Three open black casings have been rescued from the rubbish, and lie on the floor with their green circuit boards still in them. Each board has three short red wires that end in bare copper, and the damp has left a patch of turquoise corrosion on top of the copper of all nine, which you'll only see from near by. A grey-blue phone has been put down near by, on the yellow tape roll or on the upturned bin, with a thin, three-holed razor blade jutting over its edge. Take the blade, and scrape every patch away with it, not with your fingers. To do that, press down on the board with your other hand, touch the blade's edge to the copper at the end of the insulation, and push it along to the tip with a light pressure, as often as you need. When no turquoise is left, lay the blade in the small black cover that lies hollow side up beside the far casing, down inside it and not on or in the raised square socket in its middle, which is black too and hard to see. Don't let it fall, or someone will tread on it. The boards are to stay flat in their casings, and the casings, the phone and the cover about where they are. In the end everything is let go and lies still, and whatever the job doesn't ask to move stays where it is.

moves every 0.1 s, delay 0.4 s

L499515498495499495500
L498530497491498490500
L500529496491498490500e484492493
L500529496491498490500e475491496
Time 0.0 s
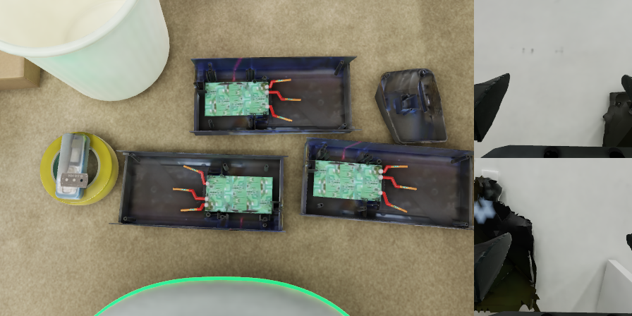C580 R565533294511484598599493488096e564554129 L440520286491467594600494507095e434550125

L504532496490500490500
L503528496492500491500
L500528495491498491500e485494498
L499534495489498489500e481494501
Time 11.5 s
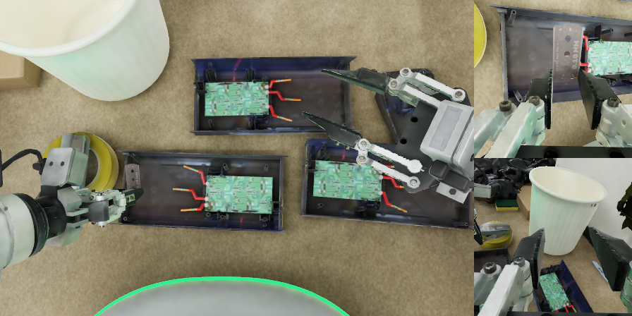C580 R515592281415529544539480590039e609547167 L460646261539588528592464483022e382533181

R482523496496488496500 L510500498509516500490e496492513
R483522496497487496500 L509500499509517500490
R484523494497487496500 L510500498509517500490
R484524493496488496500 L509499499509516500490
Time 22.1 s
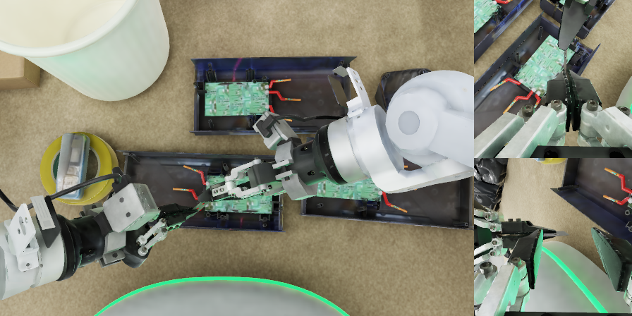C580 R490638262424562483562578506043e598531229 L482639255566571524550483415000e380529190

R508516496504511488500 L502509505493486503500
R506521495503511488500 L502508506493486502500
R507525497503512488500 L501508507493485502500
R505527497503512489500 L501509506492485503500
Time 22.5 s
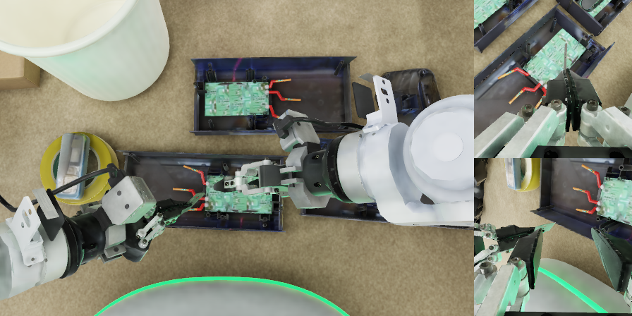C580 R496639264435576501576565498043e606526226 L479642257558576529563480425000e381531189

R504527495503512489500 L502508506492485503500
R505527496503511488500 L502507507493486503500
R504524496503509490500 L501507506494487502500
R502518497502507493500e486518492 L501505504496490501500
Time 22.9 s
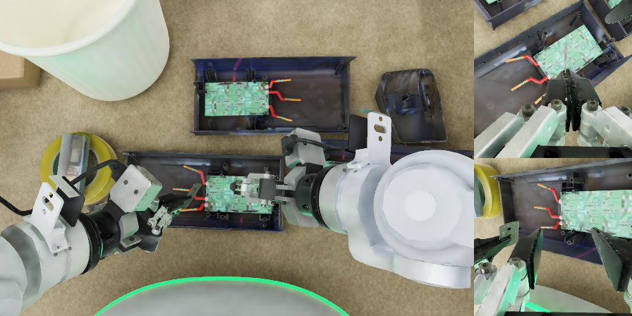C580 R501650265454587518586548485043e604531224 L479647261546583532581476446000e386536188

R501510496501503496500e493511493 L499508504495489502500
R498503499 L498510505493486503500e512509508
R498500501 L501505504496492502500e506503511
L500504506497494502500
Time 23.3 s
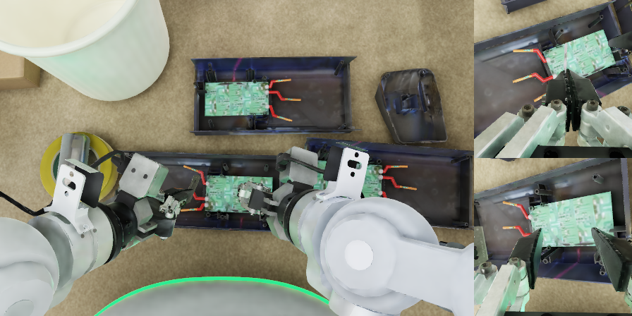C580 R504658264468591526590538477043e600536222 L479649263538586532589475461000e390541188

R498499501 L499506506496491502500
R498499501 L501506506496490502500
L500505505496491502500e508504510
L499506503495491502500e507502513
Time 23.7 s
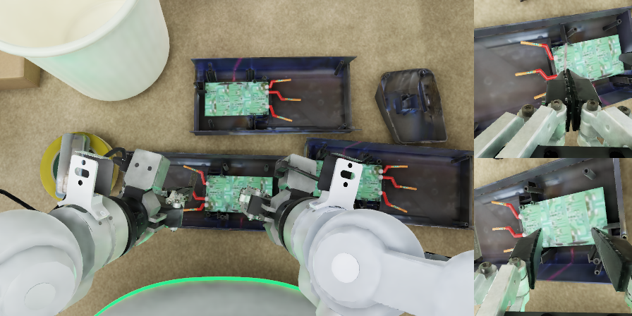C580 R504659263469591526590537476043e598538221 L478652264530590530594476476000e393544189

L498505507496491503500
L501504506497494501500
L502501504
L499500503
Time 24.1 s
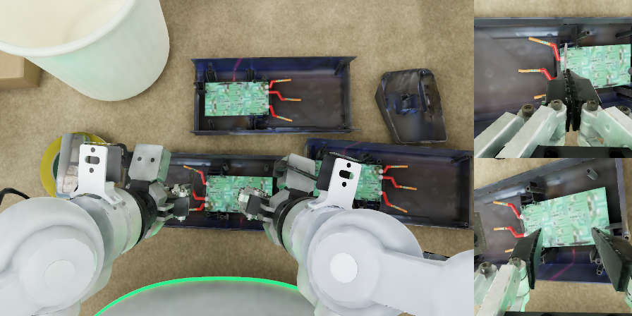C580 R503658264469591526590537476043e598538221 L477655266522594527597479493000e397546191

hold
hold
hold
R498512502500500500460 L500504504
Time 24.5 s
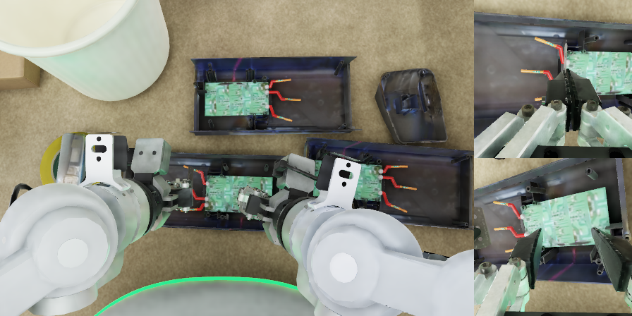C580 R503658264469591526590537476043e598538221 L478656267521594526598479496000e399547193

R496522503500500500460 L501508506
R498518500499500500469 L501506504
R500516498499500500489 L501506502
R500517499 L502506502e500497511
R500518498 L502506502e500496513
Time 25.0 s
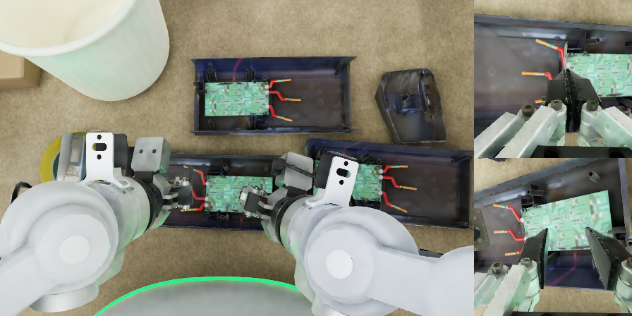C580 R502662265469591527589538476012e596539221 L478657268521594527598479497000e400547194

R501513498 L501504503
R501509497 L500506502
R501506497 L501508502
R501505497 L502508502
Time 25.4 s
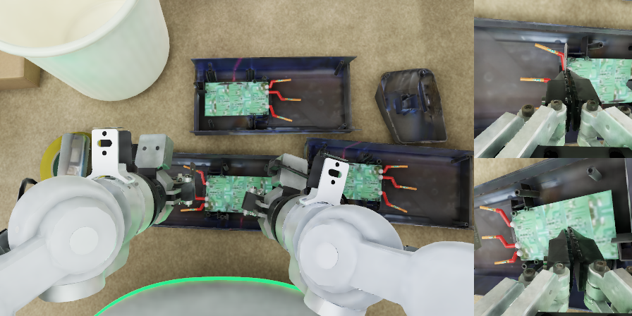C580 R502668265468591527589538475000e593542221 L478659269521594527598479497000e401548196

R501504497 L501507501
R501504496 L501507500e501498508
R501503495e501504494 L501508500e501498508
R501503496e501503495 L500506500
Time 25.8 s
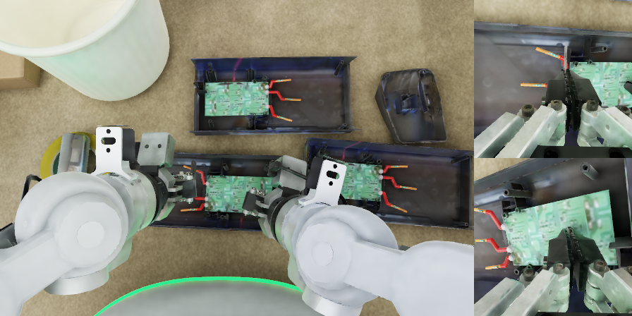C580 R502670266469591527589538475000e591543220 L478662270521594526598479497000e402547198

R502503496 L500503500
R503502497
R502502496
R502502496
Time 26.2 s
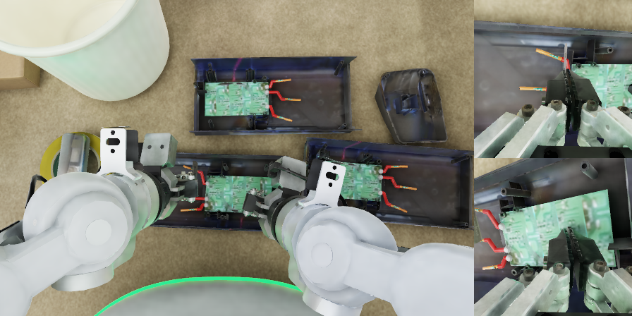C580 R502671265468591527589538476000e591544219 L478664270521594526598479497000e402547200

R502502497
R502502497
R502502497
R502502497
R502502497 L499501500
R502502498 L498502500
R502502498 L498503500
R502502498 L499503500
R502502498 L500503500
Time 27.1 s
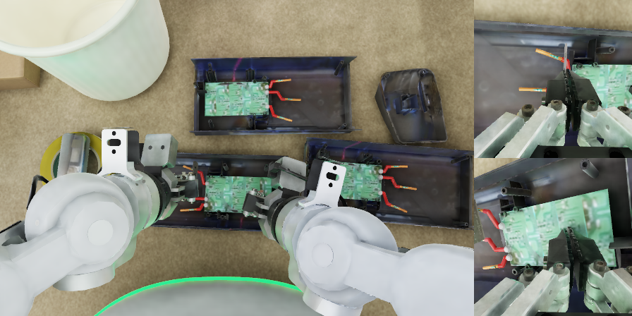C580 R502671265468591527589538476000e591544219 L478665270521594527598479497000e403547200

R502502498 L500502500
R502502498 L500502500
R502502498 L500502500
R502502498 L500503500e500498506
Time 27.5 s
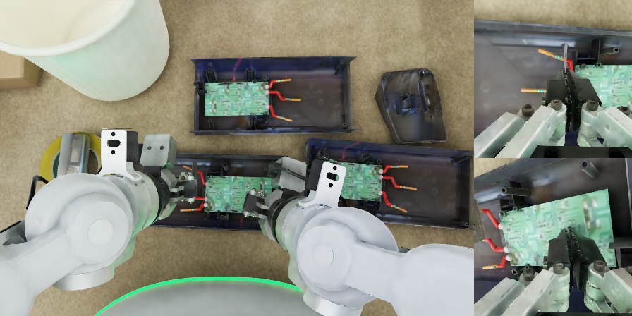C580 R502671265468591527589538476000e591544219 L478666270521594526598479497000e403548200

R502502498 L500500500
R502502498 L500500500
R502502498
R502502498
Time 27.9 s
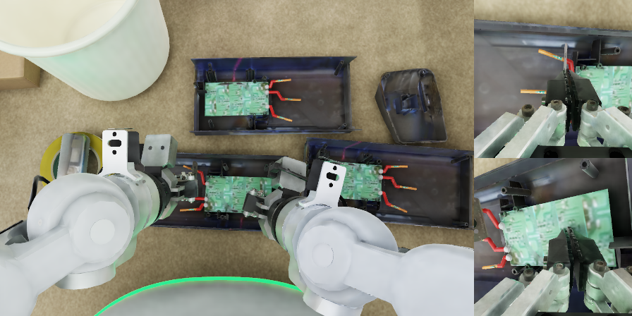C580 R502671265468591527589538476000e591544219 L478666271521594527598479497000e403548201

R502502498
R502502498 L499501498
R503502498 L497501497
R503502498 L494502499
R503502498 L491502501
R503502498 L488502502
R503502498 L484503503
R503502498 L481503503
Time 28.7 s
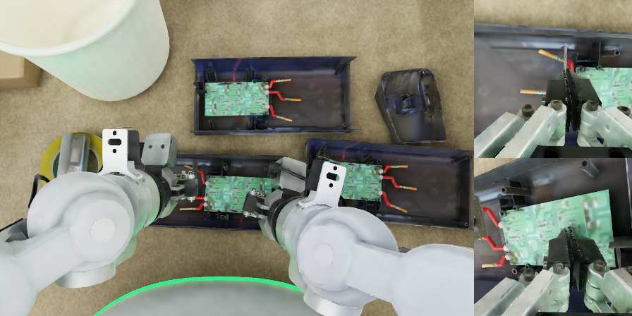C580 R502671265468591527589539476000e591544219 L478666271521594527598479496000e403547202

R503502498 L478502502
R503502498 L481497501
R503503498 L485491501
R503503499 L498493492
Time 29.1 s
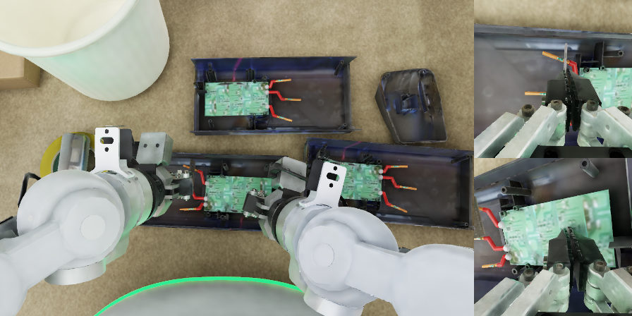C580 R502671265468591527589539476000e591544219 L476666271523594526597477496000e401546201

R503502499 L509496485
R503502499 L512503479
R503502499 L510507477
R503502499 L506508485
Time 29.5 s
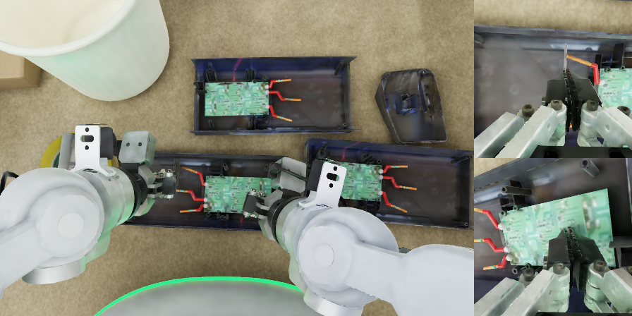C580 R502671265468591527589539476000e591544219 L470664271521594527598480497000e399544200

R503502499 L504508492
R503502499 L498506499
R503502499 L495505499
R503502499 L492503499
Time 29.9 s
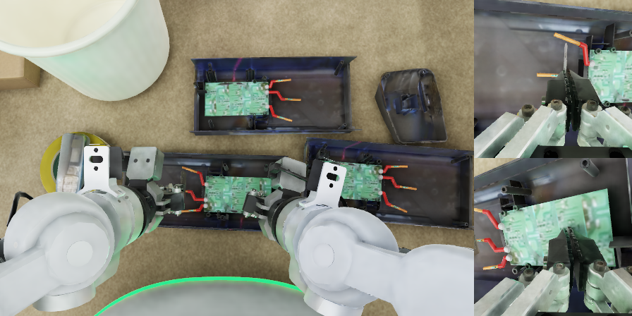C580 R502671265468591527589539476000e591544219 L474666264521594527598479497000e398545198

R503502499 L489503499
R503502499 L485503500
R503502499 L485503500
R503502499 L483503500
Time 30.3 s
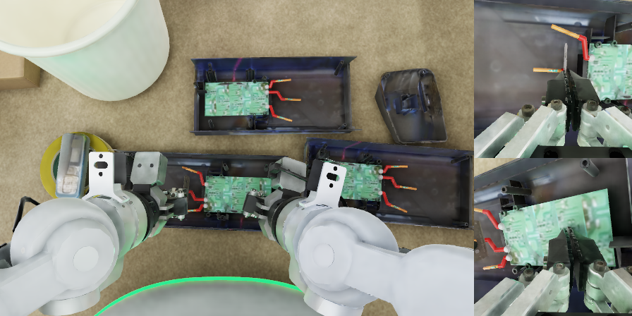C580 R502671265468591527589539476000e591544219 L474667265522594527598478496000e398545198

R503502499 L480502500
R503502499 L482497500
R503502499 L486491500
R503502499 L507490492
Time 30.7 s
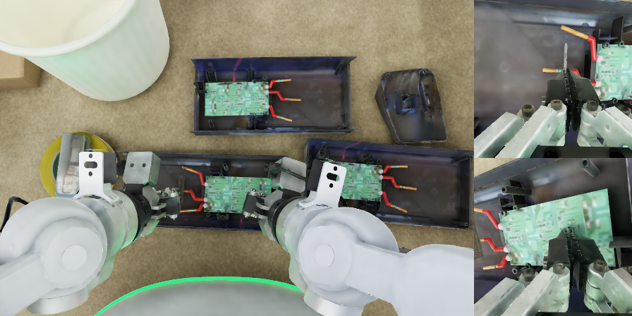C580 R502671265468591527589539476000e591544219 L471667265523594527597477496000e397544197

R503502499 L526492485
R503502499 L535497479
R503502499 L534501478
R503502499 L520504485
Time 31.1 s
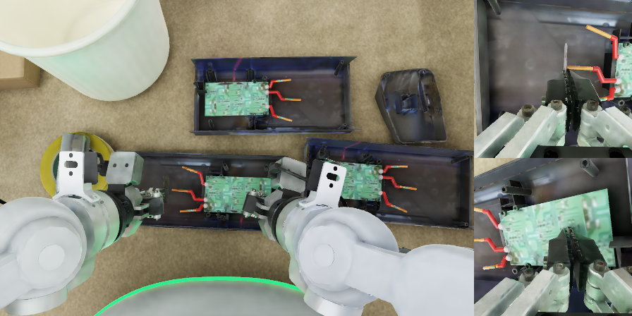C580 R502671265468591527589539476000e591544219 L466665264520594527598480497000e395543196

R503502499 L507506493
R503502499 L497506499
R503502499 L495505499
R503502499 L494503498
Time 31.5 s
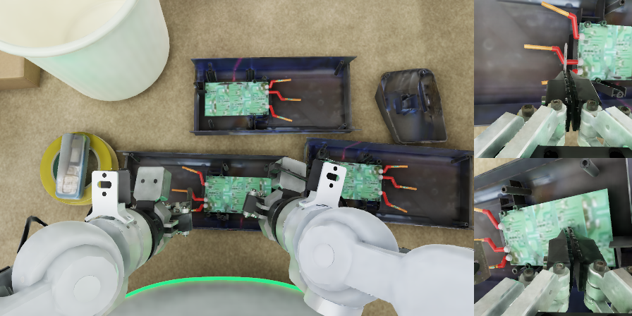C580 R502671265468591527589539476000e591544219 L479665257521594527598479496000e398545195

R503502499 L490503497
R503502499 L486503497
R503502499 L486503497
R503502499 L483503497e494498492
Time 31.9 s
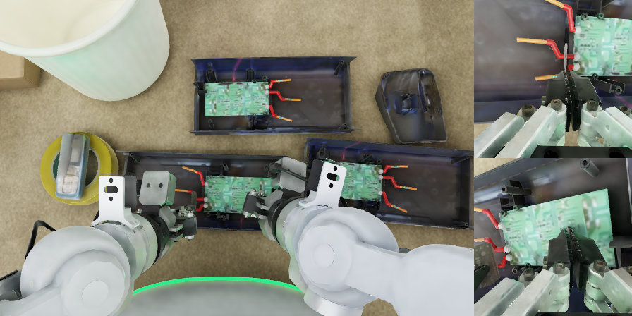C580 R502671265468591527589539476000e591544219 L478666258522594527598479496000e398546195

R503502499 L481503498e494497492
R503502499 L484497498
R503502499 L487491498
R503502499 L498485499
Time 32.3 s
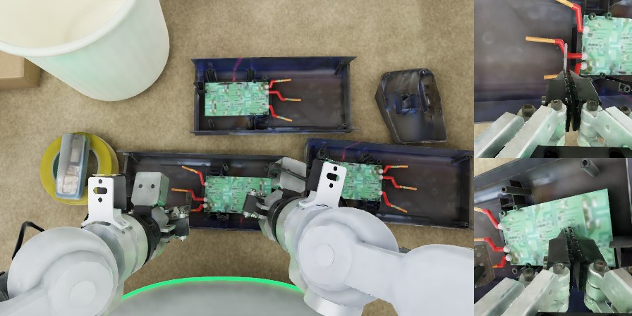C580 R502671265468591527589539476000e591544219 L475666257523594527597478496000e396544194

R503502499 L506484500
R503502499 L506486501
R503502499 L504489501
R503502499 L503491501
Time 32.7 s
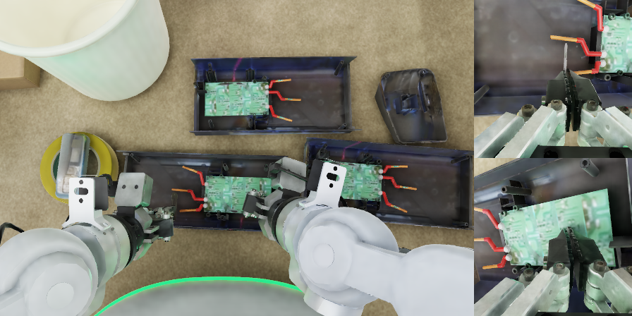C580 R502671265468591527589539476000e591544219 L470663257521594526598479497000e393543192

R503502499 L503491501
R503502499 L503491502
R503502499 L502491502
R503502499 L502492503
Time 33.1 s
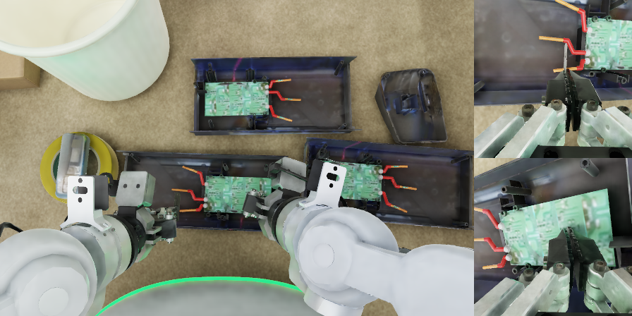C580 R502671265468591527589539476000e591544219 L472659257521594526598479497000e392542192

R503502499 L501495502
R503502499 L500497502
R503502499 L499498502
R503502499 L499499502
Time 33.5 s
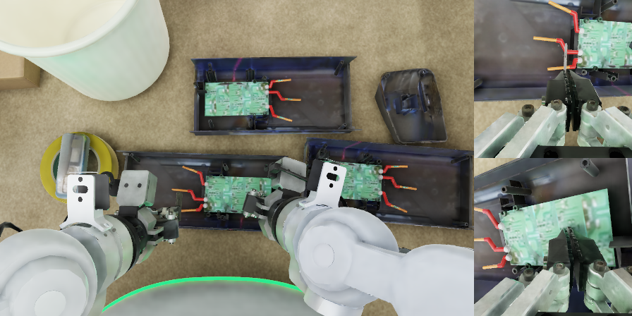C580 R502671265468591527589539476000e591544219 L473656256521594526598479497000e392542192

R503502499 L499499502
R503502499
R503502499
R503502499
R503502499
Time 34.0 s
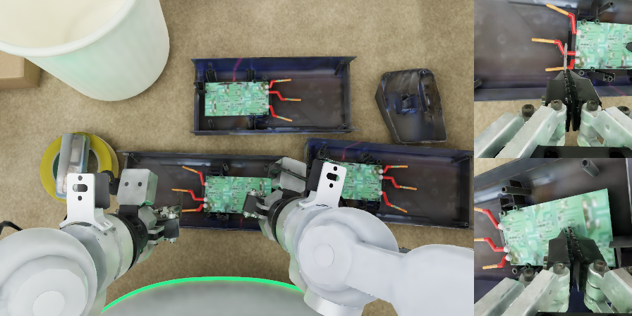C580 R502671265468591527589539476000e591544219 L473656257521594526598479497000e391541192

R501499499500500499521 L504494500498498493500
R499496500500500499521 L507489501497496485500
R500482500499501506518 L505489503496495483500
R504470500498501512506 L503492499495496485500
R504472505500501510500 L501495499497497490500
R499472507500501512500 L503494500497497488500
R495470504499501517500 L508492498496497484500
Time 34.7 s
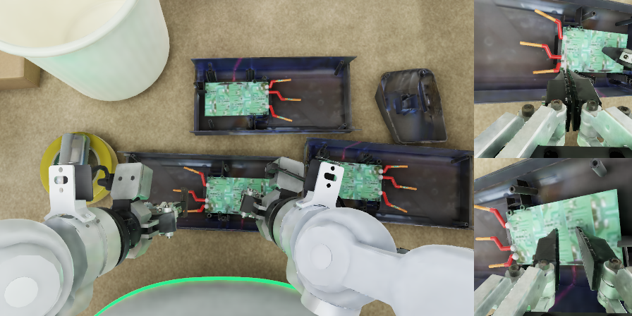C580 R502667263463590525587543475020e595542218 L477651258539589523592460502000e388538190

R502476506499502518500e523494481 L506492500495496483500
R502483504499502518500e516499481 L507492500495495483500
R502486503498503517500 L507493501495495483500
R505487505498503516500 L506495500495496483500
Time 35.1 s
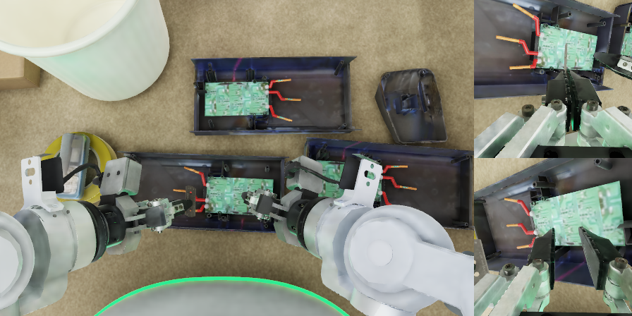C580 R502657263446581523576559473021e604539214 L481647258556580521581442508000e386537189

R504485506499502517500 L506496500495496482500e504503507
R504486505499502517500 L507496500494495482500e506504510
R505487504498503516500 L507498500494496484500
R505486504498502517500 L510497501495496483500
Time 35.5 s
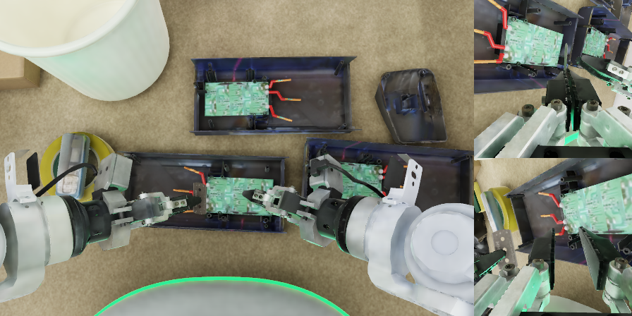C580 R501651263429567522560574470021e609538209 L484642259572567519565426516000e386537189

R504486505499502517500 L511496501495496483500
R503487505499502516500e489512495 L510497501495496483500e517512514
R501487503498502517500 L510497501495496482500e519512517
R501486504498502517500 L509498500495497483500
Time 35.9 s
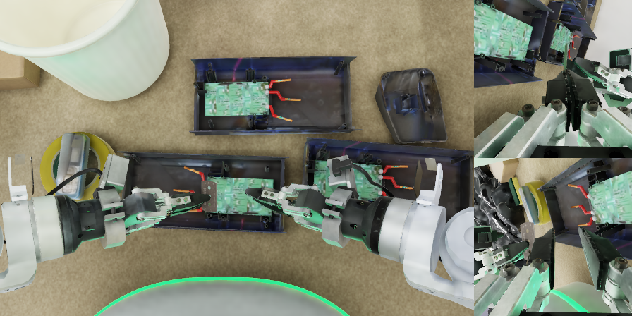C580 R502644262413544523535587466021e609540205 L489638260587544520539412526000e391540192

R502488504499502516500 L509498501494496484500
R502487504499502517500 L510498501494496484500
R501495502499501509500 L506502499497498491500
R500503502 L501507496
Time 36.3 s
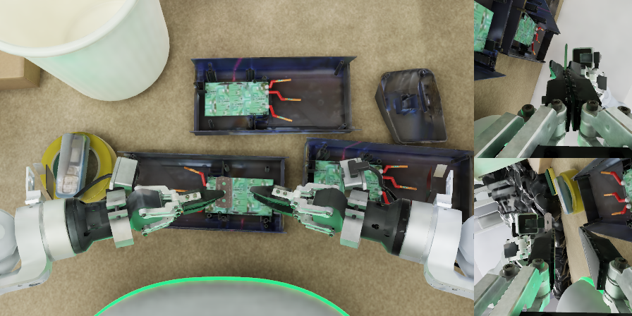C580 R503637263405521524511592462021e604545204 L494634261595520523512407534000e399545198

R498499503 L498503499
R498498503
R497497503
R497497503
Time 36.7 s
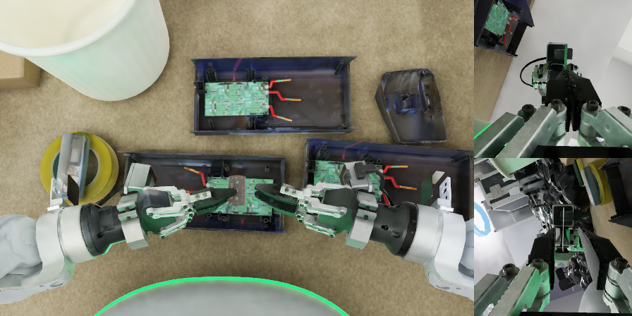C580 R504636262404511525501592461021e599548204 L496634261596511525500408538000e405548202

R497497502
R498498501
hold
hold
hold
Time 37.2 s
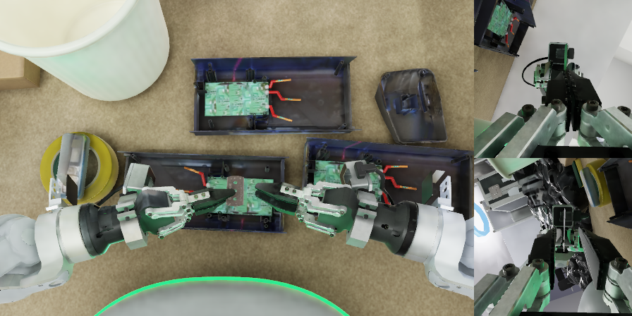C580 R503635263404511525501592461021e599548205 L496634261596511525501408538000e405548202

R495500502
R491500503
R490500504
R495500503
R496501503e496498509
R496502503e496497511
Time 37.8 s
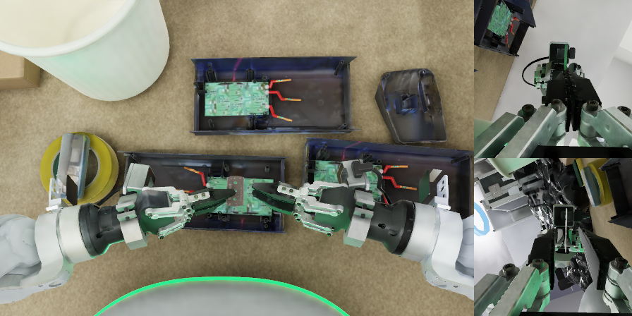C580 R500635263404511524501592461021e598548205 L496634261596511525500408538000e405548202

R493502499
R494502500
R495502501
R497501500
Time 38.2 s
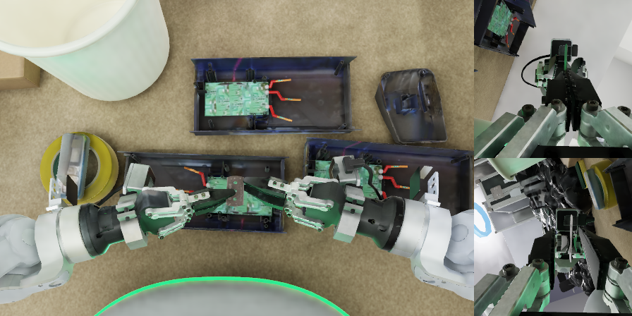C580 R499635265404510525500592462021e597548207 L496634261596511525500408538000e405548202

Re499498505
R502502500e499498505
R501502498
hold
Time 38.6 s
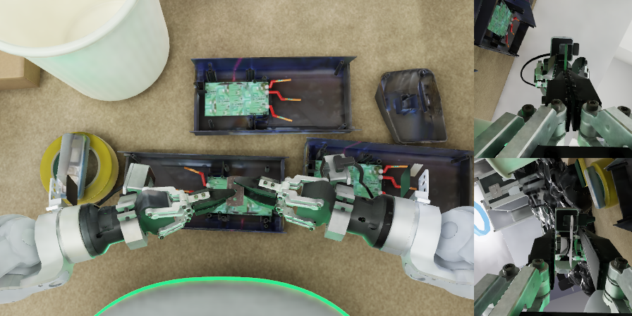C580 R496635265404510525500592462021e595548209 L496634261596511525500408538000e405548202

hold
R501501500500500500480
R501500500500500500480
R500500500500500500488
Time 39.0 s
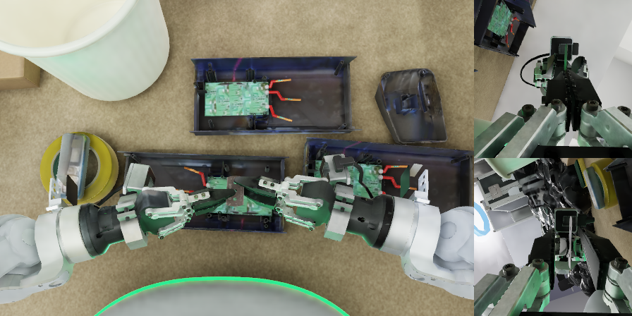C580 R496635265404511525500592462021e595548210 L496634261596511525500408538000e405548202

hold
hold
hold
hold
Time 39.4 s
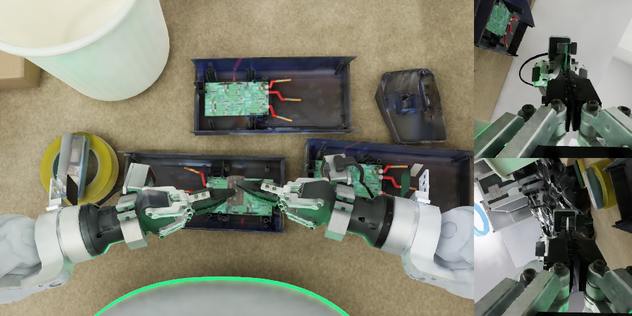C580 R497636265404511525501592462000e595548210 L496634261596510525500407538000e405548202

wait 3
L499501500500500500519
L499501500500500500519
L499500500500500500515
L502498500
L502498500
hold
hold
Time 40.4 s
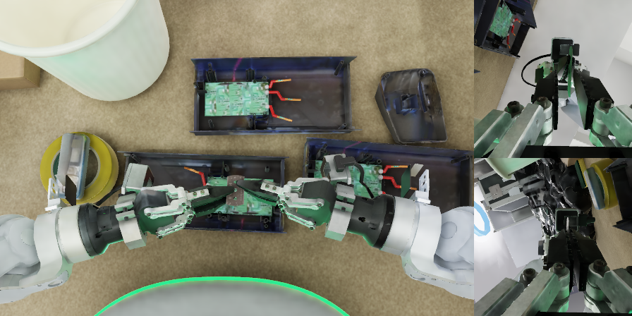C580 R497635265404510525500592462000e595548210 L496634261596511525501408538018e405548202

L495499499
L489498497
R504504509502499492500 L484499504501499508500
R507508519504497485500 L483500511503499515500
R510503528505497483500e518475521 L487495519504499516500e468470507
R510502529505497483500e516475521 L492495523505499516500e476472512
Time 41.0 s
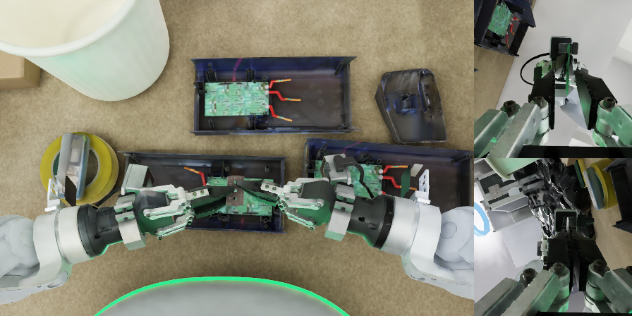C580 R497636265404511525500592462000e596546211 L494634260596511525500407538018e403546202

R508503524505495483500 L498501521504501517500
R509504525506496482500 L500505523504500516500
R509504526506496482500 L502507527504500516500
R508503525505496483500 L502508530504500517500
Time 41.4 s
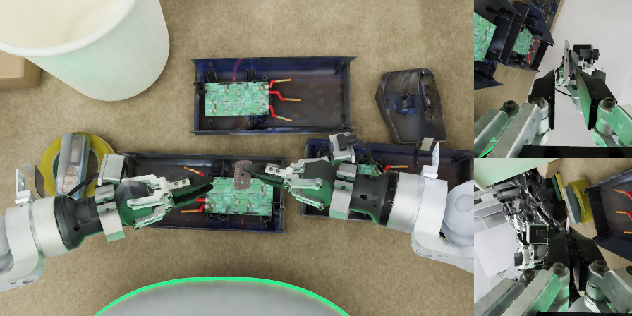C580 R501640274409536521528590467000e602539216 L487637267589536528526409534018e393538203

R508504526505496483500 L501508533505499517500
R509505525506496482500 L503507533505499516500
R508505526506496482500 L504509531504499516500
R505504525505496483500 L503509532504499517500
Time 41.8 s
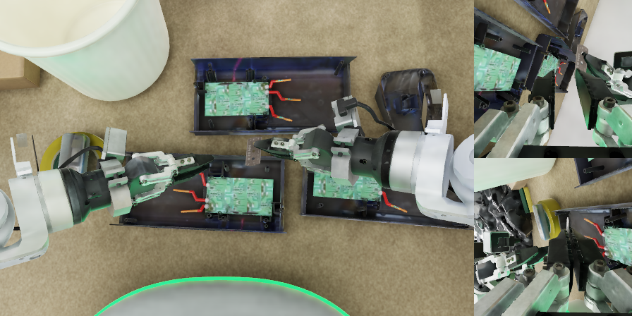C580 R505644284420557519553581475000e604532223 L486642277577556531548418530018e391534207

R505504526505496483500 L503510531504500517500
R506505525505496483500 L504510530504500517500
R505505524505496483500 L503513529504499517500
R505506524505496482500 L502516529504499517500e527511515
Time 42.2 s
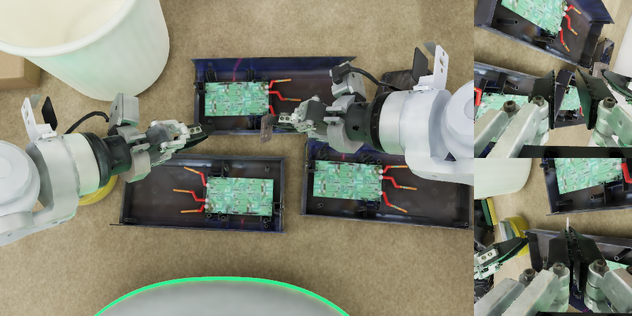C580 R509647293435574519572568483000e602527229 L486647288562570535565429527018e395534213

R503503516504498489500 L501510518502500510500e518509508
R500504515503498492500e486504505 L501509516502499508500
R505510515503498489500e483506505 L496515515502499511500
R500507516503498491500 L502513515502499510500
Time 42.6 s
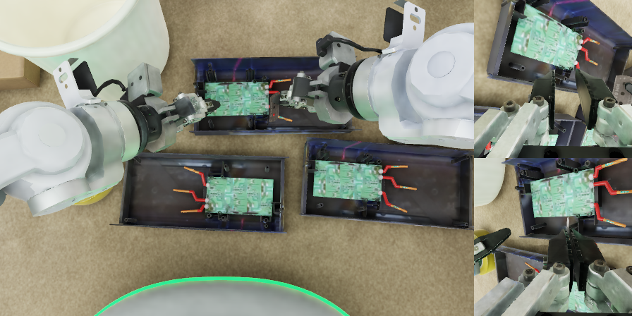C580 R513649302455587521588547491000e596525235 L488653299543582539581446523018e403536220

R499505511502499494500 L502508511502500506500
R503505511502499494500 L498504506501500503500
R502506510502499493500 L496502503
R500505509502499494500 L498500502
